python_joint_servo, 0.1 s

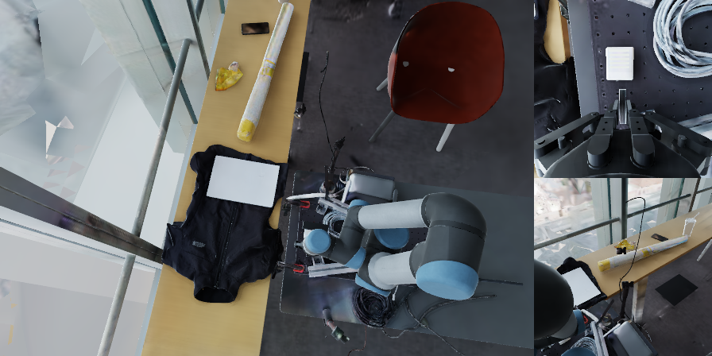R joints -193 -96 160 -155 -94 77, 250 66 110, 0 -6 -100, -100 -1 0, 10. Camera 379 297 1513, 6 -33 -94, -99 -17 0
arm.servo_j([-3.361, -1.667, 2.797, -2.712, -1.634, 1.337])
arm.gripper.move(0.010)

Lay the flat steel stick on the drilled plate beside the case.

arm.servo_j([-3.362, -1.581, 2.814, -2.815, -1.636, 1.338])
arm.gripper.move(0.000)
